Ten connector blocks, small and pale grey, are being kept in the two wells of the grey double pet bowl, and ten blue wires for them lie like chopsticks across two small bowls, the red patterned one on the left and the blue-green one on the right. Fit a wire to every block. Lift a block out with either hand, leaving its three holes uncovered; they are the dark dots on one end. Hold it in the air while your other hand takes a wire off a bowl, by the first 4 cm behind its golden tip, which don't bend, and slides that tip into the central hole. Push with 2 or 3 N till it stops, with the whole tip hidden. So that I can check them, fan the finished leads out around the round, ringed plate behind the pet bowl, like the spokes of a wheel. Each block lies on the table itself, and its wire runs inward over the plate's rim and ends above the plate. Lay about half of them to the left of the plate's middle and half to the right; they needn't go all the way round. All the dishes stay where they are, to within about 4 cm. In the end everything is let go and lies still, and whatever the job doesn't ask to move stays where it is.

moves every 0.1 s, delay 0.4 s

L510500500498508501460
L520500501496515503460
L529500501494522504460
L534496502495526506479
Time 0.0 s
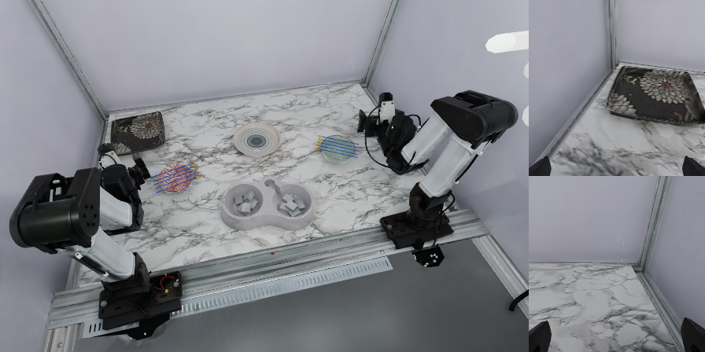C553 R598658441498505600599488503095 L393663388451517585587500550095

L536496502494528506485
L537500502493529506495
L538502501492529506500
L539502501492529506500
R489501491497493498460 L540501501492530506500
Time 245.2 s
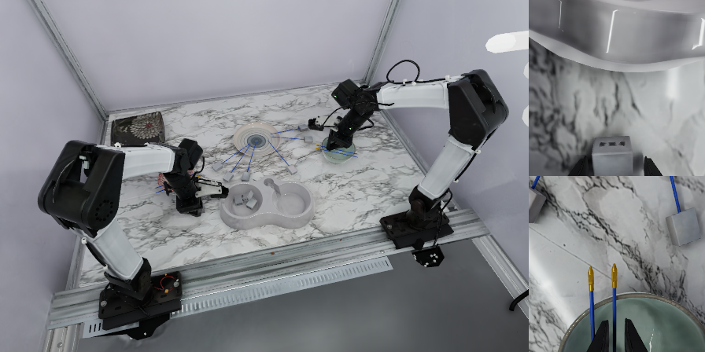C553 R559677413467594510529500596004 L451690361514599500517498401030

L500501499500500500488
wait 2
R500490500503496502499 L500493499503500499490
R500479500507493504499 L500485499506500498490
R495473499511486505499 L500476499510500497490
R490469498513481505499 L501467498514501496490
R483476498514478504499 L501464497512498495490
R477483498514476503499 L501465497508495495490
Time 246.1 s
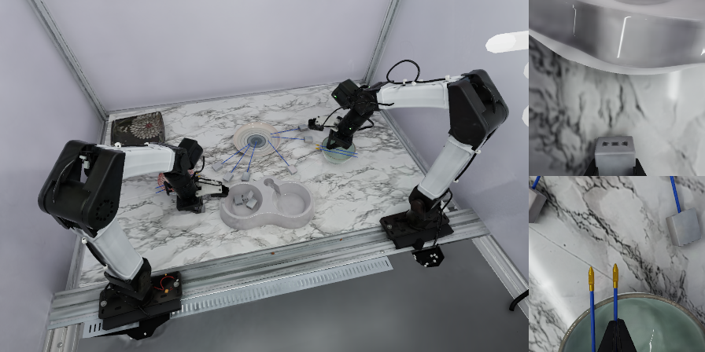C553 R559676413466594511528499596002 L451690362515599501517499401023

R471488497514475504499 L509473499500490496490
R468489500516475505499 L518478501493486495490
R466490504517475506499 L528481507491483494490
R466492505517475507499 L533487509489482493490
R465494505517475506499 L533493506487480493490
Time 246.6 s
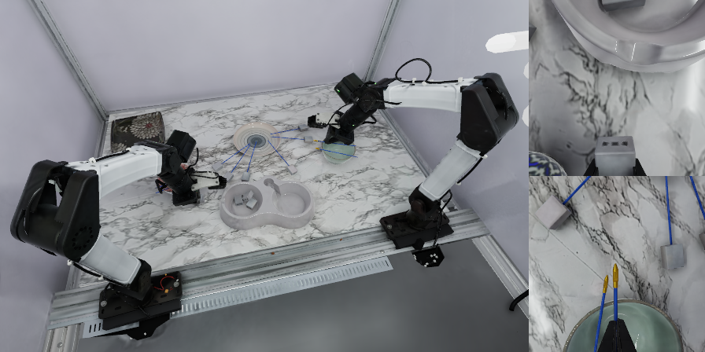C553 R554669412459590514506487599001 L452678363520597516520512403023

R465496505516475506499 L533494506487480493490
R464496504516475506499 L534492508487479493490
R463494504517474507499 L534492509488479493490
R463493504517474507499 L534492509487479493490
R463493503517474507499 L534492508487479493490
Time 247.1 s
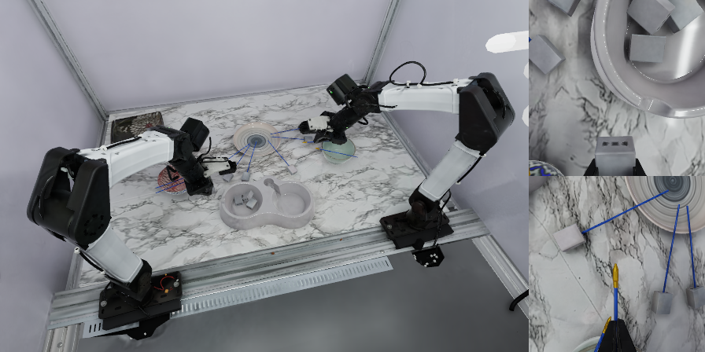C553 R545668412451586516480471594001 L463674369523597511540501408023

R463493503517475507499 L534492508487479493490
R463494502517475507499 L534492507487480493490
R463495502517475507499 L534492507487480493490
R463495502517474507499 L534491507487480493490
R463496501517474507499 L535491508487480493490
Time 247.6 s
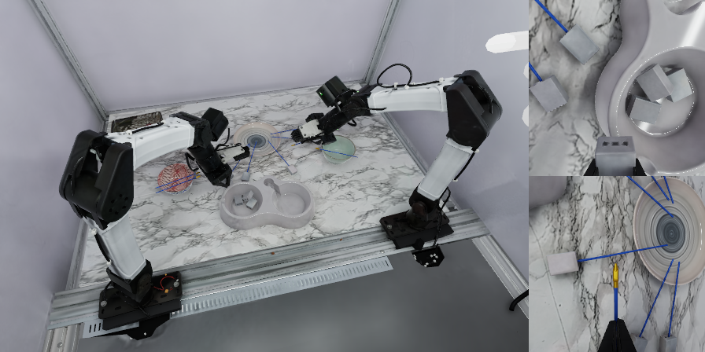C553 R534668413442581513457456579001 L476672375528596506560488421023

R464496501517474507499 L535490508487480493490
R463498497513478506499 L530491507488482493490
R465500494509482505499 L524492506489484494490
R467501492506486504499 L518493503490487495490
R472502492505489504499 L515493503492490496490
